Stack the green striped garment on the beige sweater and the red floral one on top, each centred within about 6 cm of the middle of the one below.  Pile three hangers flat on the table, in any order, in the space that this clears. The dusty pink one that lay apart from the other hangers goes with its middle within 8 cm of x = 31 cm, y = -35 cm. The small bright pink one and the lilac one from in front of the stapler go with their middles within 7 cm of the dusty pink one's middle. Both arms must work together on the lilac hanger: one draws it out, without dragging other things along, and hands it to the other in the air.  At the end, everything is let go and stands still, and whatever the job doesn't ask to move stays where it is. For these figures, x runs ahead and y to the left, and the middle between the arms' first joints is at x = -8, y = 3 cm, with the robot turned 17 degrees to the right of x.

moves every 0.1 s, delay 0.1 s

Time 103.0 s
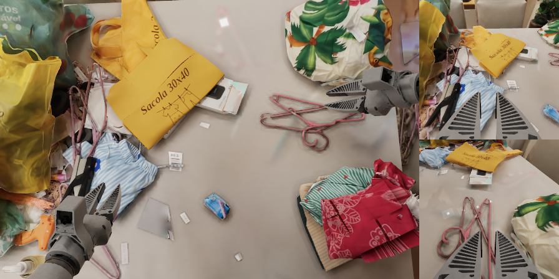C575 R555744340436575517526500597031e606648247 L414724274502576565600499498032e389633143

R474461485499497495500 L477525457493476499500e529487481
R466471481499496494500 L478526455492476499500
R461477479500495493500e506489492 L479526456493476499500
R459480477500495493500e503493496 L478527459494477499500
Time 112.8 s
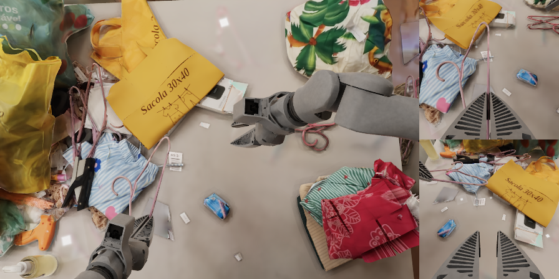C575 R489723310450587504505498600036e600638261 L438736263518587545593499464003e379650160

R495501495 L514496536501527503497
L516498530500527503497e456473578
L515498531501527503497e462454578
L517500526500527503497
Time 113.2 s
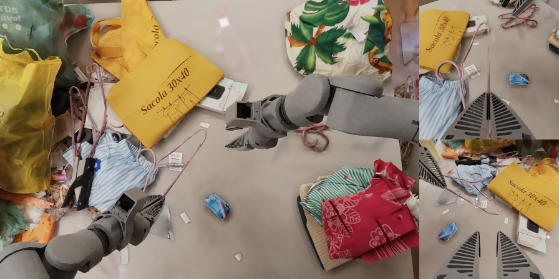C575 R488724309450587503505499600036e598638262 L445735273531587538577500436003e366648185

L519502522499527503497
L513501521501522503497
L509500519501517503497
L508501512500512502497
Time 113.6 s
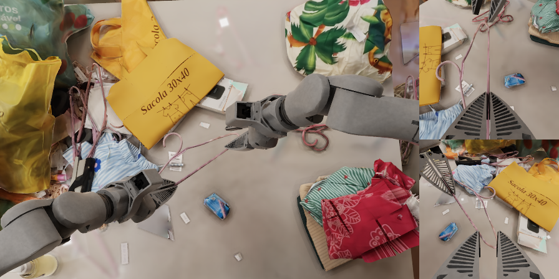C575 R488724309450587503505499600036e598638262 L452736280540588525552501415003e360632210

L505499513501510502497
L505500511501509501497
L505500511500509501497e502500520
L506497514501509501497
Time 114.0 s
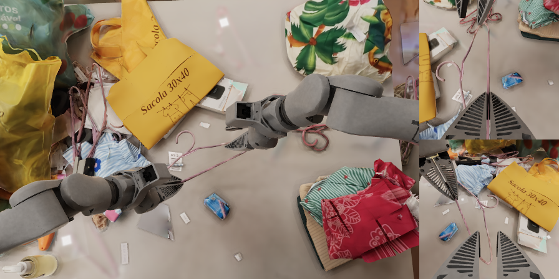C575 R488724308450587503505499600036e598638262 L456739280542589515538498408003e362625222

L507490526504510502497
L508487530505512502497e500524519
L510487531505513501497e502532519
L510485526505507499497
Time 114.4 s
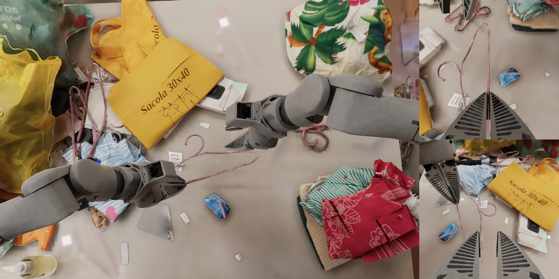C575 R488724309450587503505499600036e598638262 L458739283542590510526498403003e362630228

L504491513
L500498503
L499499502
L499499502
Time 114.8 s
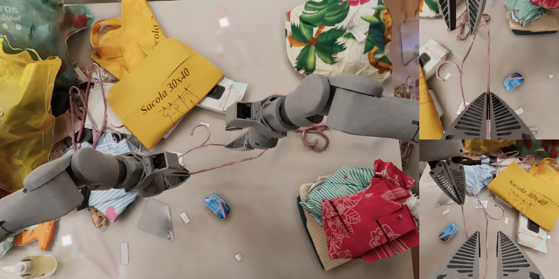C575 R488724308450587503505499600036e598639263 L460736288543590511522502402003e363634230

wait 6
R494510500
R490518499
R490517499
R493515499
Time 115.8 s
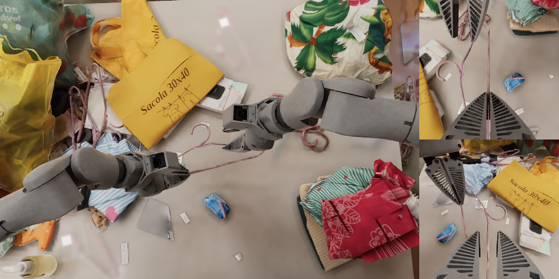C575 R485727308450587503505499600036e597641263 L460736288543590511522502402003e363634231

R494514501
R495513502
R496510502
R498509502
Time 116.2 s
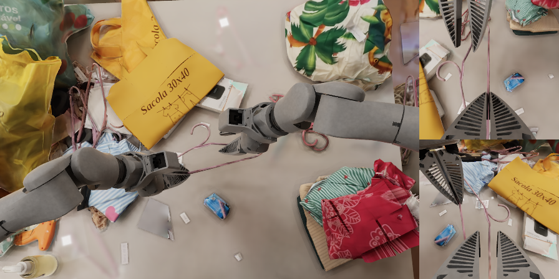C575 R483732308450587503505500600036e595643264 L460736288543590511522502402003e363634231

R499508502
R500508503
R500508503
R499507503
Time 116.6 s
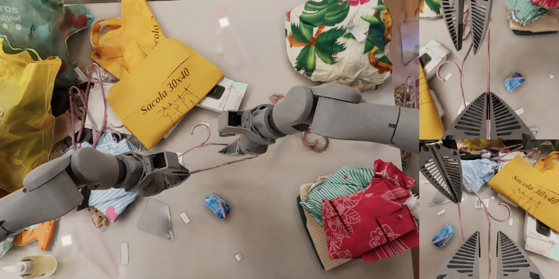C575 R483735307450587503505500600036e595644264 L460736288543590511522502402003e363634231

R499505503
R500503503
R500502502
R500502502500500500464
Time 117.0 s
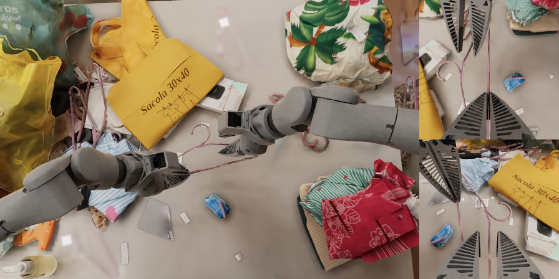C575 R483736308450587503505500600036e594645264 L460736288543590511522502402003e363634231

R500502502500500500464
R500501502500500500483
hold
hold
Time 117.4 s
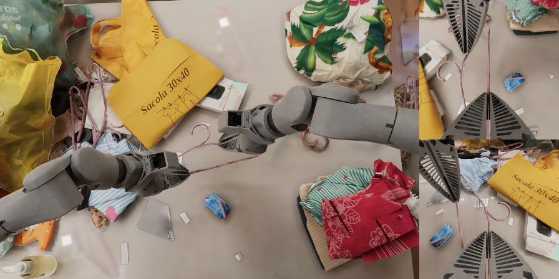C575 R483736308450587503505500600005e594645264 L459736288543590511522502402003e363634231

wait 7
L500500500500500500537
L500500500500500500537
L500500500500500500527
L500500500500500500505
hold
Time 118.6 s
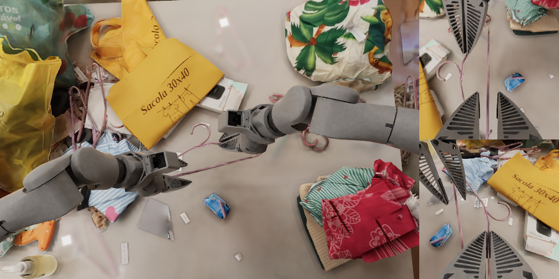C575 R483736308450587503505500600005e594645264 L459736288543590511522502402038e363632230

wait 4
L496489499
L492477497
L490479495e498482485
L490485491499500500500e498495483
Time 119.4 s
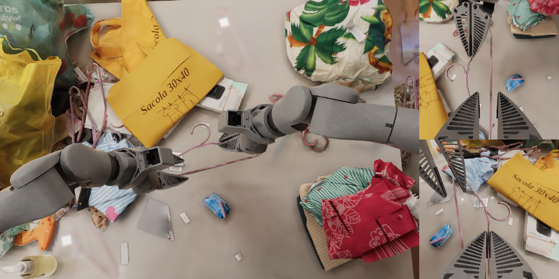C575 R483736308450587503505500600005e595645263 L457727291543589514522504403038e362628227

R516502504 L491492486497499498500
R532505509500501500496 L490497483496498498500
R547506516501503500496 L487496484497496496500
R554506518501503500496 L484492487499495495500e497534456
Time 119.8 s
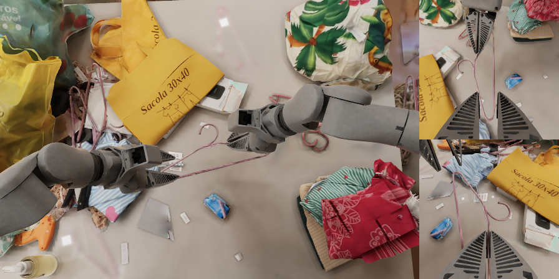C575 R493739310450587503505500600005e599644258 L452720291545588516525505403038e361630215

R558506519501503500496 L478491484500492490500e501539436
R558505519500503500496e519502471 L473487487502489487500
R558506519500503500496e516504473 L472491484501489487500
R558511514499503500496 L473491487501490488500
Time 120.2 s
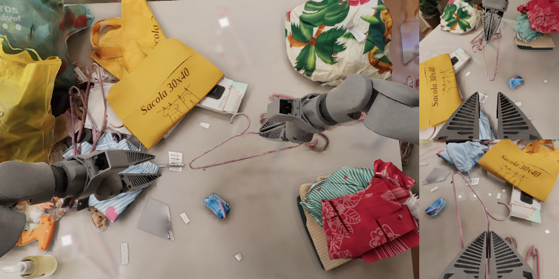C575 R515740317450587505508499600005e607643248 L441713288554580525537504407038e362641194

R558510514500503500496 L484496493500494492500
R558508516500503500496 L494502496499497497500e501491488
R558509515 L500502498e497485498
R558509516500503500496 L500504497
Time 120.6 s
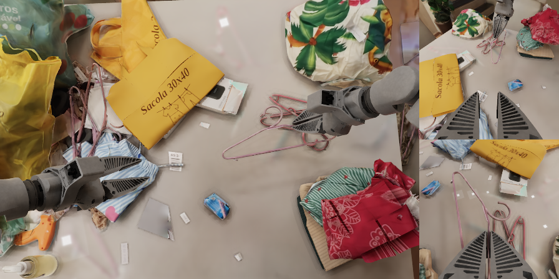C575 R538744322450587506511500599005e610643242 L437712287558576529543502410038e364643183

R558509515500503500496 L500502498
R558509515
R542517511500502499496e496514500
R526525508e494517502 Le498489499
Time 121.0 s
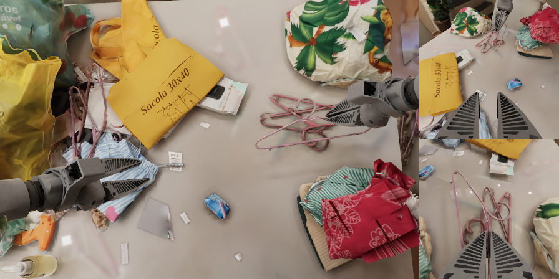C575 R557746328451587508514499599005e610645240 L437712286558577528542501409038e364641183

R510532495 Le498488500
R503527496 L501502497
R499518499
R500514499
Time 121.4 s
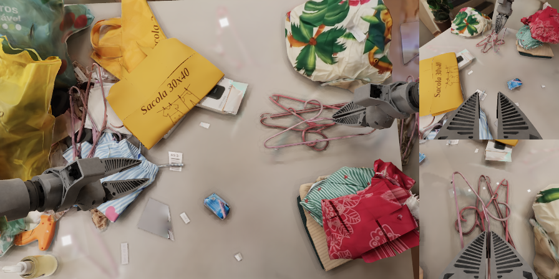C575 R562756328451587508515500599005e608650242 L437712286558577528542501409038e363639183

R500507500
R500503500
R500501500501500500522
R500501500501500500522
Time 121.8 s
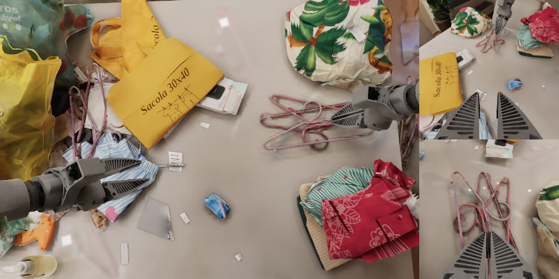C575 R561758328451587508515500599008e607651242 L437712286558577528542501409038e363639183

R500501499500500500518
hold
hold
hold
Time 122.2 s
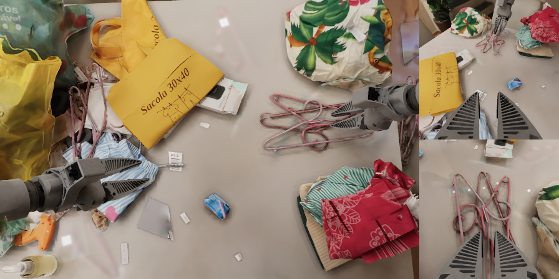C575 R562758328451587508515499599025e608650242 L437712286558577528542501409038e363639183

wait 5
R500487500
R500474500
R499459503
R497450506
R490447507
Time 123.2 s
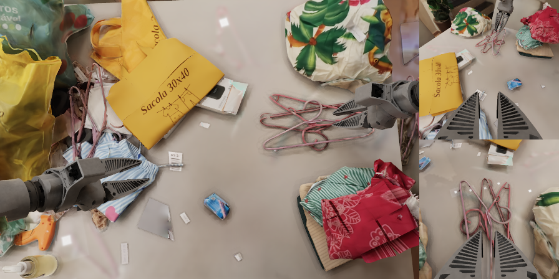C575 R561746327451587507514500599025e610646240 L437712286558577528542501409038e363639183

R484448507
R476452508
R472455508
R474462507
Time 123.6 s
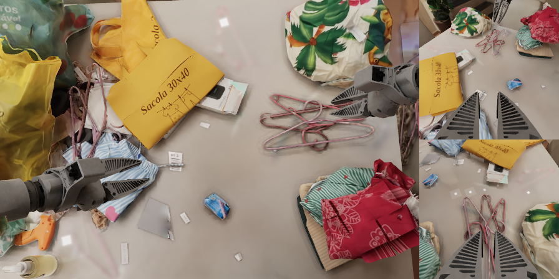C575 R553729329452587507515500599025e611641240 L437712286558577528542501409038e363639183

R478469506
R487482504
R493491502
R497496500
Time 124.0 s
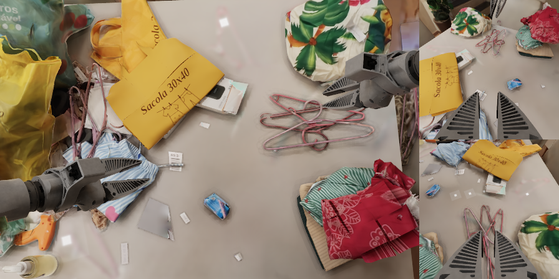C575 R549722331452587508515499599025e611638242 L437712286558577528542501409038e363639183

R497496500
R497496501
R497496501
R498497501
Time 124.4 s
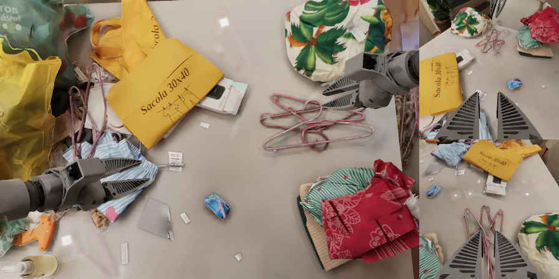C575 R548721331451587508515499599025e611638242 L437712286558577528542501409038e363639183

R499498500
hold
hold
hold
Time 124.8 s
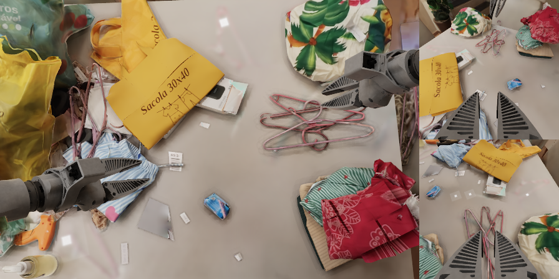C575 R548721331451587508515500599025e611638242 L437712286558577528542501409038e363639183

hold
hold
hold
hold
